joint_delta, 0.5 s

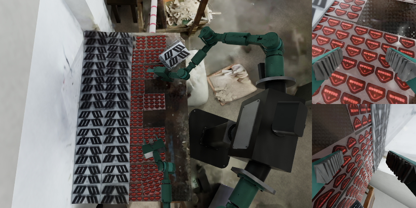R joints -41 69 5 -68 -9 58 10, 631 -254 62, 85 1 -53, 53 1 85, 80. L joints 49 56 -15 -89 -31 40 -31, 471 209 31, 40 -46 -79, -77 -64 -1, 80. Camera 408 244 1471, 8 -20 -98, -94 -34 0

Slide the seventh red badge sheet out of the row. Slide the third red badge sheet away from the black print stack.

R485491494480484514514501 L520516499510532491485500
